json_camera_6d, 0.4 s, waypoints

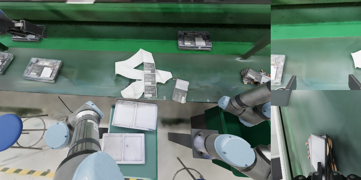R 854 -36 737, 60 -45 66, -30 64 71, 11. L -391 -214 434, 6 -15 99, 100 8 -5, 87. Camera 753, -4 -34 -94
{"right": {"position": [0.854, -0.036, 0.737], "rotation": [0.740, 0.624, -0.251, -0.298, 0.640, 0.709], "gripper": 0.011}, "left": {"position": [-0.391, -0.214, 0.434], "rotation": [0.066, -0.985, -0.159, 0.996, 0.075, -0.052], "gripper": 0.087}}

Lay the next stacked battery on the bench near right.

{"right": {"position": [0.861, -0.054, 0.714], "rotation": [0.741, 0.624, -0.250, -0.297, 0.637, 0.711], "gripper": 0.000}, "left": {"position": [-0.391, -0.214, 0.434], "rotation": [0.066, -0.985, -0.159, 0.996, 0.075, -0.052], "gripper": 0.087}}
